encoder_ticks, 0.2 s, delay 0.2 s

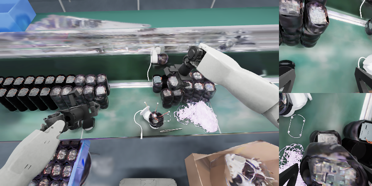R joints -49 -38 59 82 13 -20 78, 630 -130 213, -2 30 -95, 97 23 5, 86. L joints -22 47 -1 -119 82 36 -26, 473 312 208, 66 -26 -70, 2 -93 37, 89. Torso joints -88. Base. Head 0 58. Camera 160 60 834, 54 1 -84, 0 -100 -1
1495,1618,2722,2976,2192,1823,2933,86,1801,2587,2035,689,2981,2454,1751,89,-88,0,0,2048,2048,2707

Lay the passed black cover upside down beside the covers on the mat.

1595,1626,2594,2987,2009,1887,2870,68,1878,2518,2033,677,3179,2457,1763,90,-88,0,0,2048,2048,2707
